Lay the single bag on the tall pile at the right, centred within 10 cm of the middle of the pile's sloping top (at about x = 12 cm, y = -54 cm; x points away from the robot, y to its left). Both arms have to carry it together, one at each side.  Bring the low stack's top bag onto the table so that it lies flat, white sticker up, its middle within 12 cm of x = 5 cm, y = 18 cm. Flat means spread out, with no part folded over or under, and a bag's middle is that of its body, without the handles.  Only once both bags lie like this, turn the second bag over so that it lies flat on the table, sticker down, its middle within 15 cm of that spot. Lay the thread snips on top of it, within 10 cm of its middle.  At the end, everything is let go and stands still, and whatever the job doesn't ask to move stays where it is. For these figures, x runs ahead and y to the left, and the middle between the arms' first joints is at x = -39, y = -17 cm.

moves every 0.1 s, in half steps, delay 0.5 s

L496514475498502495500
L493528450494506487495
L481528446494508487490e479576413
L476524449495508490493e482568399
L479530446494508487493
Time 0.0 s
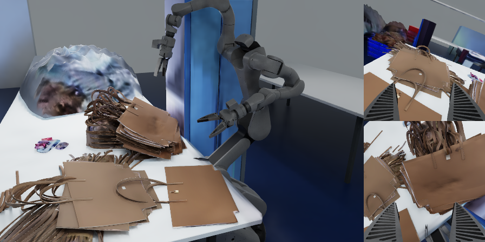C520 R462608743474596489531519593119e556497778 L525656639412534468457466583119e673618709

L482530444494508487494
L481528442494508487492
L480530444494508487495e472532409
L480530444494508487492e476520408
L486532439492508486494
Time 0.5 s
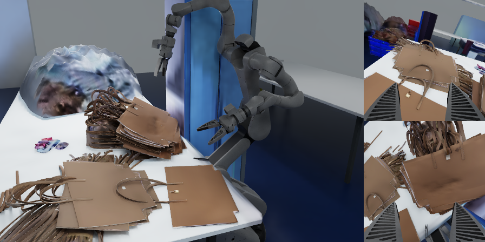C520 R462608743474596489531519593119e556497778 L524664626415542470457474587108e669631694

L486532439492508486492
L487532442492508486495
L489532438493508485492
L489532436493508485495
L488530434492506486492
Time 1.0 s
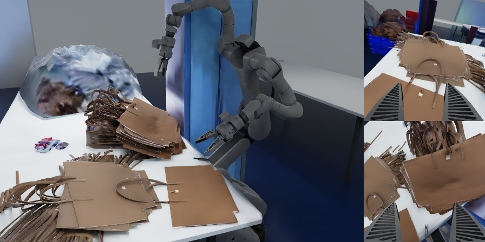C520 R462608743474596489531519593119e556497778 L521672611418551473460484590093e662640673

L490532435492506486495
L489532438493508485492e479464418
L487530436493508485495e479458418
L486528433492506486492
L486528435492506486494
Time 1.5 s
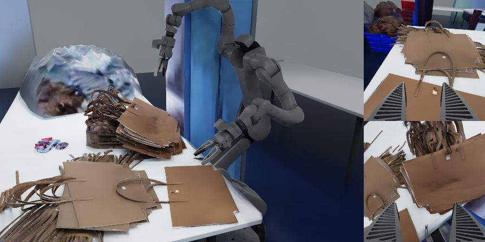C520 R462608743474596489531519593119e556497778 L518681596423559475465494593079e655639654

L486526435492508486492
L486524433492508486495
L487524431490506488492
L488524429490506488494
L487524431492506486492e455456449
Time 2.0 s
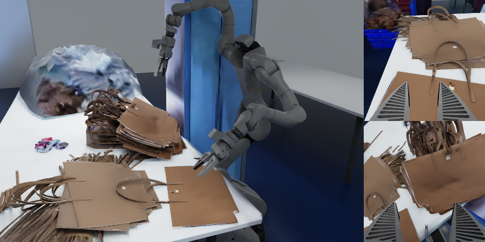C520 R462608743474596489531519593119e556497778 L515690581431568476470503595064e649632636

L488522429492506486495
L485520431491506488492
L486520429491506488495
L485518426491506488492
L483514424491506488495
